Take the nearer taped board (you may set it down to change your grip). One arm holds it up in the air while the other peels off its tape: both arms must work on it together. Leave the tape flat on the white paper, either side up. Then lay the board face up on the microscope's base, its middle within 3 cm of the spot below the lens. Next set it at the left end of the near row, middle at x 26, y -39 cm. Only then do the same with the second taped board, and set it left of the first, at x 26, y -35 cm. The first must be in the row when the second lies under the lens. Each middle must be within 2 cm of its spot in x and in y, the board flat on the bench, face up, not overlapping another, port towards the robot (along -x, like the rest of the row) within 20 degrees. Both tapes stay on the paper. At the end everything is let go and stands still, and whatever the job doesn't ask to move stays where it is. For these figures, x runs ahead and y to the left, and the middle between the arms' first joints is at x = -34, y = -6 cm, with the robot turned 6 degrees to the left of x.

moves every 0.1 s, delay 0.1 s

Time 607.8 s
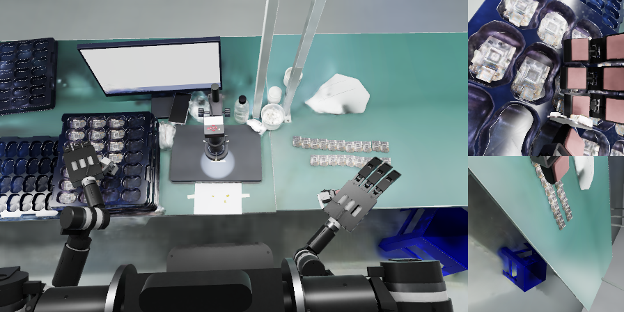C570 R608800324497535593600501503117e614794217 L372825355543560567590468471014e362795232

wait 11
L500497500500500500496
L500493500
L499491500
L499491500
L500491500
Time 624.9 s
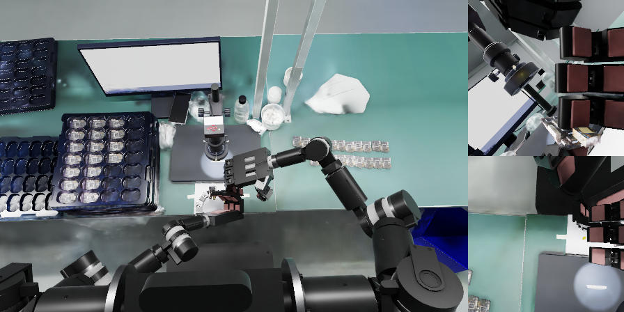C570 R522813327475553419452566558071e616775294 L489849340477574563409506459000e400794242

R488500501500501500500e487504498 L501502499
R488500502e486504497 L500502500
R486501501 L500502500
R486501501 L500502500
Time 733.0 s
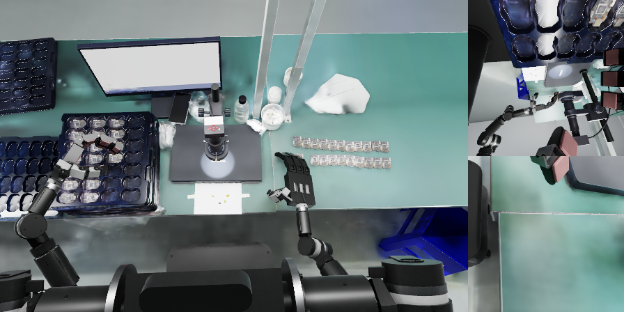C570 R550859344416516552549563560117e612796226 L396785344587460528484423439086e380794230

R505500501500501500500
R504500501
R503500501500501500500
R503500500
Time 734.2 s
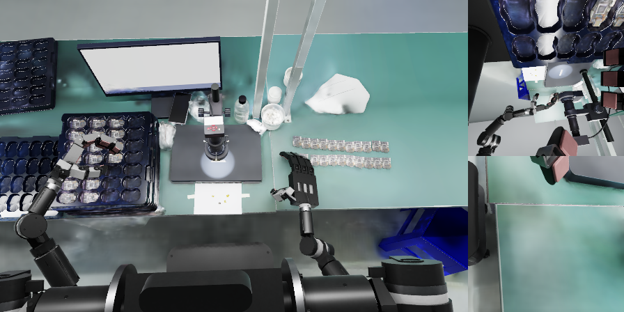C570 R554859345418516555551563558117e612795226 L396785344587460528484423439086e380794230

R502500501500501500500
R503499500
R502500500
R502500500
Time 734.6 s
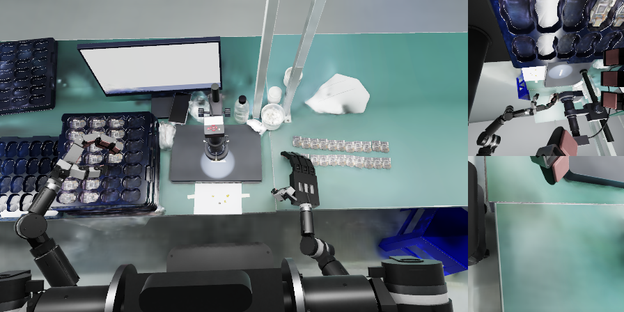C570 R555859345418515556551564558117e612795225 L396785344587460528484423439086e380794230

hold
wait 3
R497497501500501500500 L500501500500500499500
R493494501
R492491499500500500493
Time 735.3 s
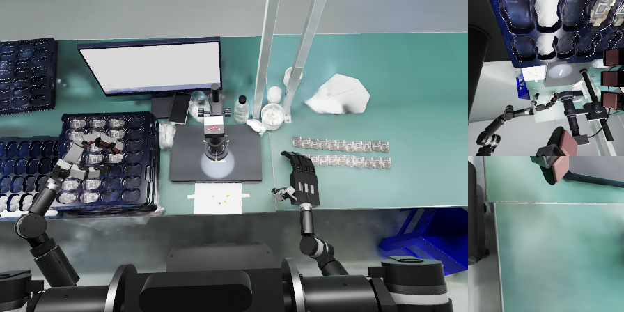C570 R554858346419516556552563557117e611795225 L396785344587459528484423439086e380794230

R494488498500500500493
R494487497
R494488497
R495488497
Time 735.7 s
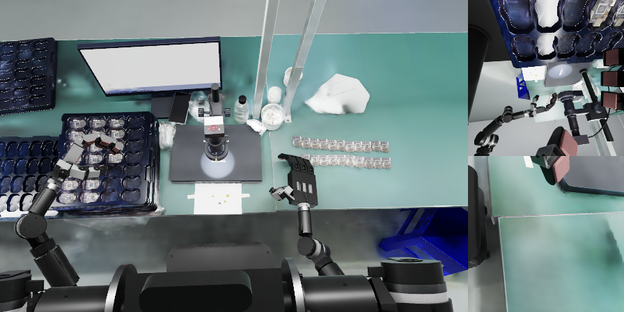C570 R552853345419516556552563557110e609795222 L396785344587459528484423439086e380794230

R495487496
R496491497
R495492497500494498500
R493490496499487496500
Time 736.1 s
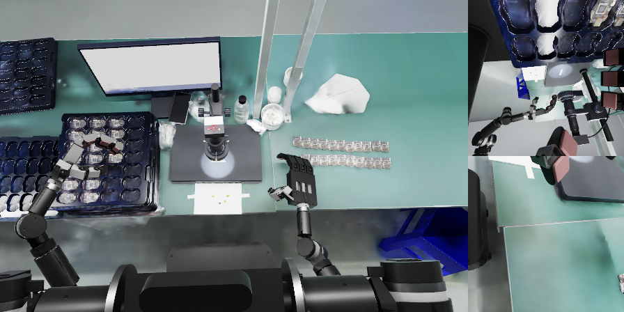C570 R550849343418517555552563558110e608795219 L396785344587459528484423439086e380794230

R496492497500489497500
R497491498500490497494
R495490496499487496494
R497491498500490497500
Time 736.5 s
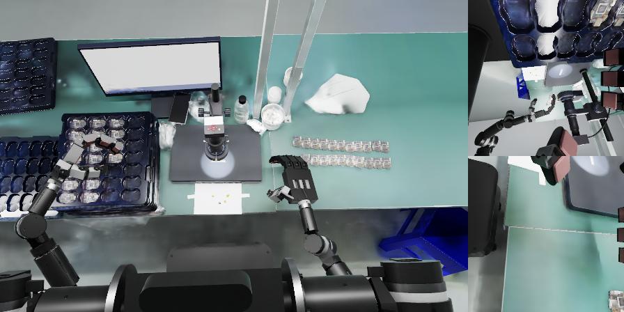C570 R547845341410522539543561566104e616794221 L396785344587459528484423439086e380794230

R496491498500489497500
R494490496500486496500
R497492498501490497500
R497492498500490497494
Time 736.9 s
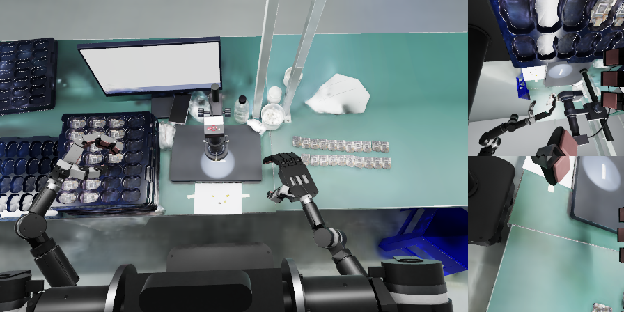C570 R545841340406526522534559573104e624793226 L396785344587459528484423439086e380794230

R494489496499486495494
R497491498500490497500
R497491499501490498500e523494521
R494490496500486496500
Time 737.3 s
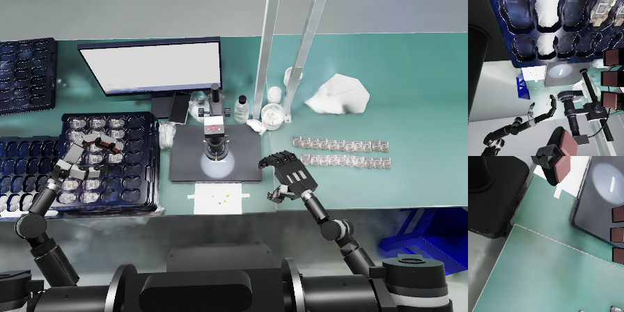C570 R543837338405531506524558578098e632792232 L396785344587459528484423439086e380794230

R496492498500490496500
R496492498500490496494e522491527
R494489497500486496494e532484540
R500492501502489495500
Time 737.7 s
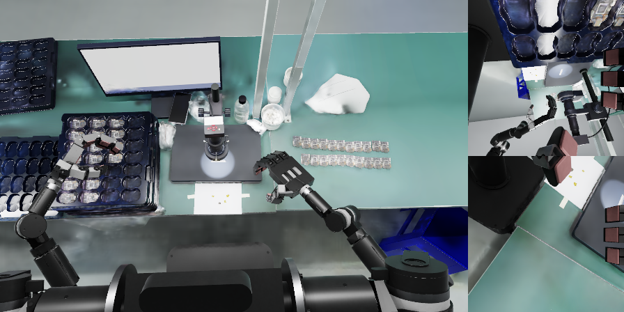C570 R540834336407535488512558581092e640788244 L396785344587459528484423439086e380794230

R496491498500489497500
R494490496499486496500
R497491500500490497500
R496491499500490497494
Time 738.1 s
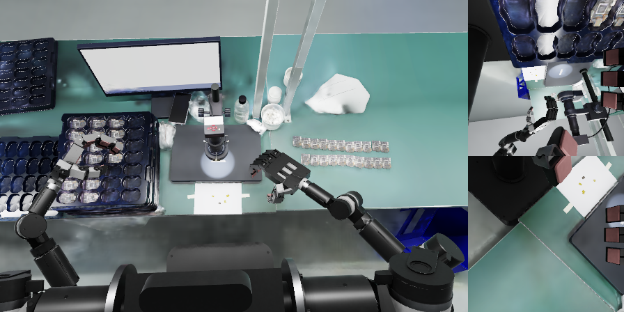C570 R538830334413541472500558582092e648782258 L396785344587459528484423439086e380794230

R494490496500486496494e499494522
R495491498500489497500e494500512
R493490497499490498500 L500505500
R493489497500486496500 L500510500
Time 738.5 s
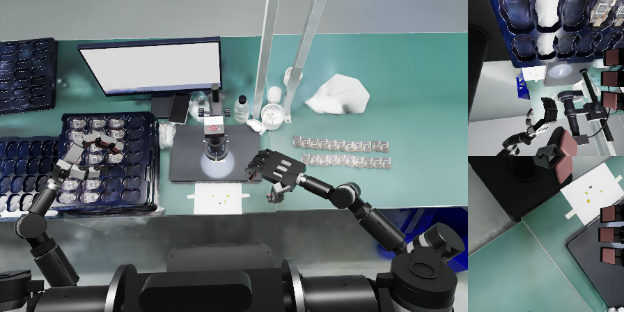C570 R536827333422545457489558581086e648779267 L396786344587459528484423439086e380794229

R495491499500490497500 L500508500
R495491499500491498494e489501511 L500508500
R494491496500488497494e485502514 L500509500
R494491497499489498500 L500508500
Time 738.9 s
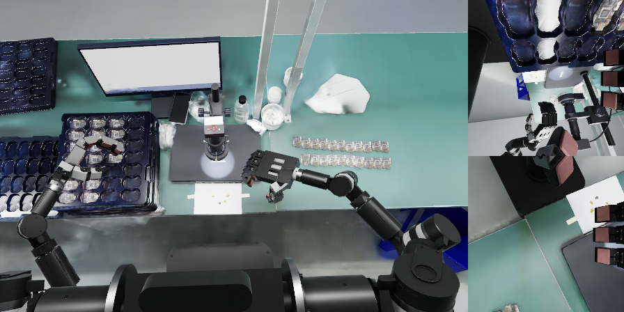C570 R534823331433549444478559577080e645778274 L396790344587459528484423439086e381794228

R495491499500490497500 L500507500
R495492498500491497500 L500507500
R495493499500491498500e487499513 L500507500
R495494499500492498500e486501511 L500506500
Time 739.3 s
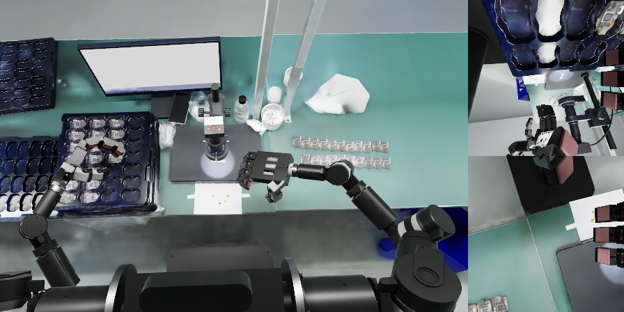C570 R532820330445551434469561573080e641776281 L396793344587459528484423439086e381794228

R495493498500493498494 L500505500
R496494498500494498494 L500505500
R497495499500494498500 L501505500
R497496499500494499500 L501504500
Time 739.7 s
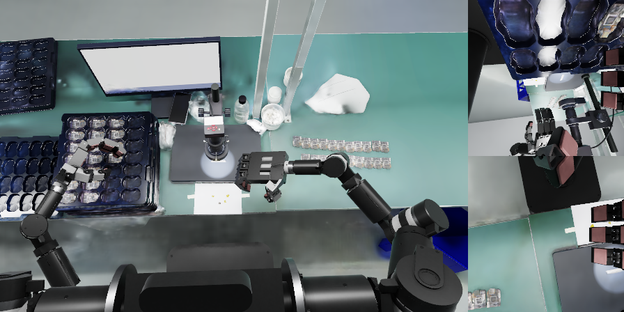C570 R531817329454552429463562569075e636775286 L396795344587459528484423439086e381794227

R497496499500495499500e488502505 L500504500
R498496499500496499500e488503504 L500503500
R497497499499497499500 L500502500
R498498500500497499500 L500503500
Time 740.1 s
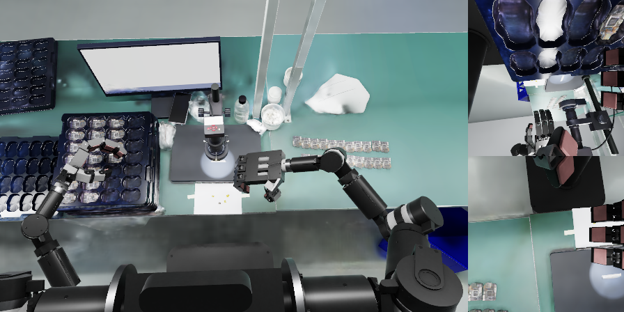C570 R530816328460553425459563566074e632775289 L396797344587459528484423439086e381794227

R498497500500497499500 L500503500
R498497499500497499500 L500502500
R498498499500497499500 L500502500
R498498499500497499500e492502501 L500502500
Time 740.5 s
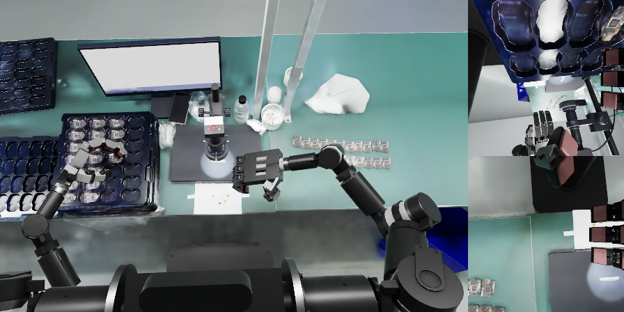C570 R529815328464554423457563564074e630774291 L396798344587459528484423439086e381794227

R499498499e491503500 L500502500
R498498499500498500500 L500502500
R498498499499497500500 L500502500
R498497499499497499500 L500502500
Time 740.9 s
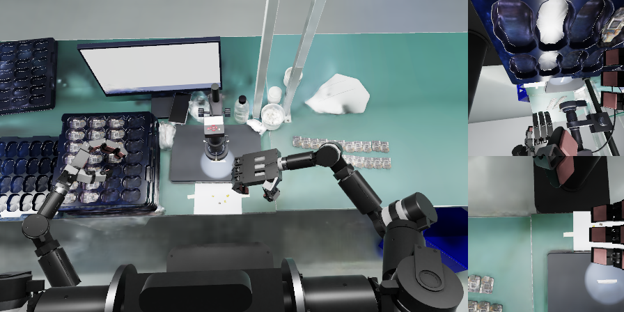C570 R529814327468554422455564563074e628774292 L396799344587459528484423439086e381794226

R499498499 L500502500e496500497
R499498500501498499500 L500502500e496500497
R499498500500497499500 L499502499
R498498499500497500500e491502501 L499502499
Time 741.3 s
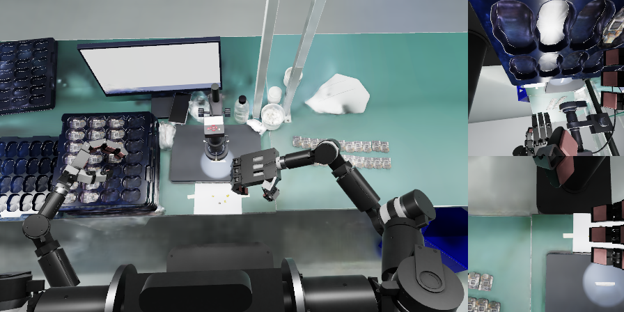C570 R528813327471554421454565561074e626773294 L396799344587459528483423439086e380794226

R498499499e492504498 L500501500
hold
hold
hold
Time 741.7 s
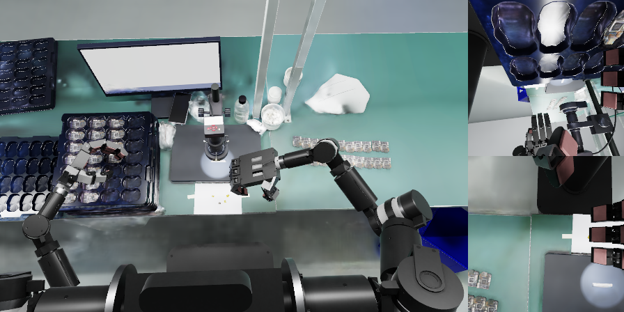C570 R528813327473554420453564560074e624774294 L396800344587459528483423439086e380794226

hold
L499503501
L499505501
L499505501
L499502500
L500502500
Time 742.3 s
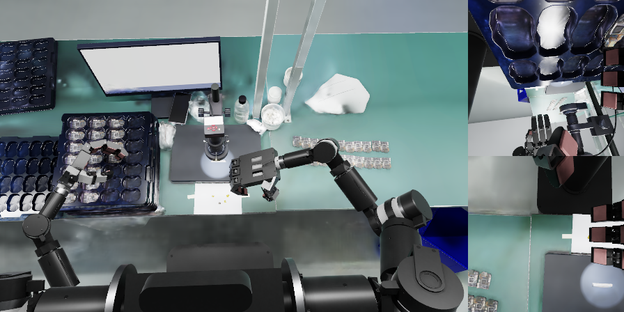C570 R528813327473554420453564560074e624774294 L396802344587459528483423439086e380794226

L500504500
L500503500
L500503500
L499503500
